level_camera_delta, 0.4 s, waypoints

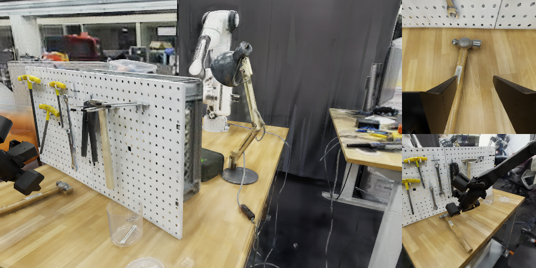R -495 379 665, 17 81 57, 88 13 -46, 54. Camera 466, 1 30 95, 100 -3 0

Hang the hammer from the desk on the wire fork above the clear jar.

R481529529499502501494
